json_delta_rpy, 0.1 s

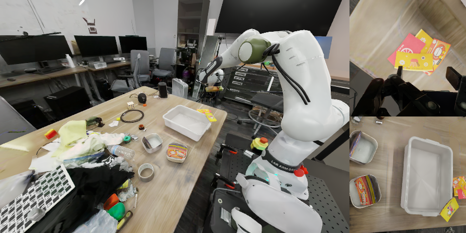R 471 -501 136, -1 -3 -100, 79 61 -2, 74. Camera 276 507 657, 37 -72 -59, -87 -48 3

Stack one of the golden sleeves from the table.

{"arm": {"position": {"x": -0.4, "y": 0.3, "z": 0.1}}}
